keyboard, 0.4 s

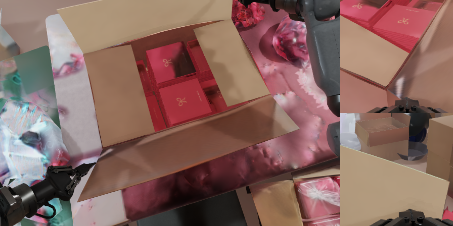R 209 602 680, -70 43 57, 62 -2 78, 0. L -181 679 112, 58 60 55, 68 2 -74, 0. Camera 910, 4 93 36, 100 -4 0

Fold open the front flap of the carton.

R> r1
